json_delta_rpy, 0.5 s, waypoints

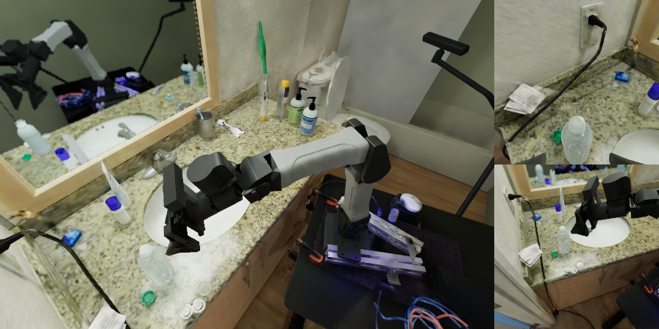R 459 283 190, 77 47 -43, 52 -85 0, 74. Camera 224 480 671, 20 -68 -70, -96 -28 0

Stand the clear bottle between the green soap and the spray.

{"arm": {"position": {"x": 25.0, "y": 16.0, "z": -20.9}, "rotation": {"roll": -0.1, "pitch": 0.2, "yaw": -0.1}}}
